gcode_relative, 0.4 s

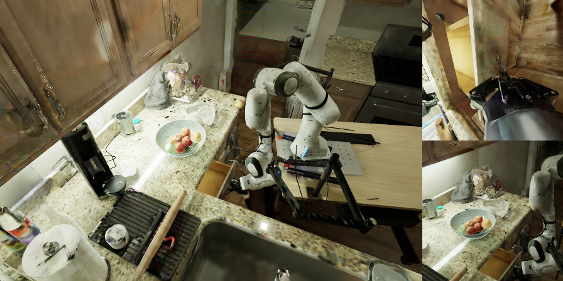R 408 249 -121, 61 -19 -77, -74 22 -64, 10. Camera 439 1014 1027, 8 -71 -70, -99 -11 0

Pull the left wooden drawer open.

G91 G1 X-59.4 Y18.4 Z0.9 A1.7 B5.5 C-0.1 S0.0
